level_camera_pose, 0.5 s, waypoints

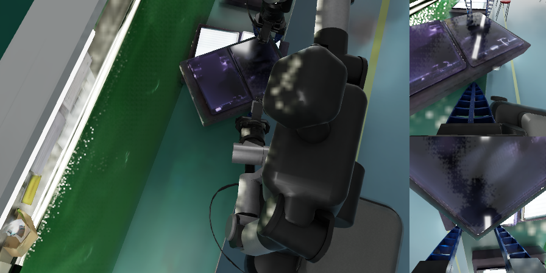R 245 1499 1031, -3 100 -6, -93 0 36, 66. L 182 1511 706, 12 58 81, 99 -1 -14, 0. Camera 1561, 0 93 38, 100 0 0
R561875508497600494407500536066 L546878426512558581599499486000

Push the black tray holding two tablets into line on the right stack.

R561875507497600494407500536061 L545878427511558581599500486001
